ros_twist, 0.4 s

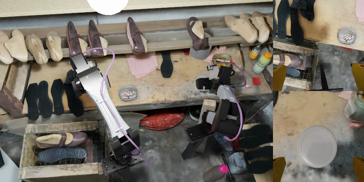R 235 -356 85, 66 -17 -73, -24 -97 1, 93. L 270 266 320, 47 -3 -88, -3 -100 2, 93. Camera -264 261 1104, 49 -18 -86, -35 -94 0

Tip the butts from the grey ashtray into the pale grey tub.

right_twist: {linear: {x: 0.001, y: 0.001, z: -0.001}, angular: {x: 0.00, y: 0.00, z: 0.00}}
right_gripper: {position: 0.093}
left_twist: {linear: {x: 0.000, y: 0.000, z: 0.000}, angular: {x: 0.00, y: 0.00, z: 0.00}}
left_gripper: {position: 0.093}
